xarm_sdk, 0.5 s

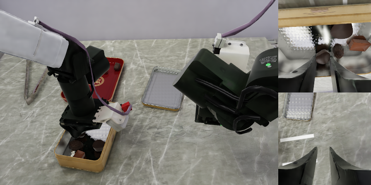R 214 -139 138, 81 -12 -58, -15 -99 1, 27. L 248 179 24, -5 -10 -99, -98 21 3, 31. Camera -138 12 516, 73 2 -68, 0 -100 -2
right.set_servo_cartesian([213.8, -138.7, 138.2, 179.1, -54.6, -7.7])
right.set_gripper_position(256)
left.set_servo_cartesian([247.6, 179.2, 24.0, 178.2, -6.1, -102.2])
left.set_gripper_position(299)

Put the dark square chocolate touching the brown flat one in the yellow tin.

right.set_servo_cartesian([213.9, -138.7, 138.3, 179.1, -54.6, -7.7])
right.set_gripper_position(246)
left.set_servo_cartesian([254.2, 174.5, 25.6, 180.0, -6.3, -101.4])
left.set_gripper_position(442)
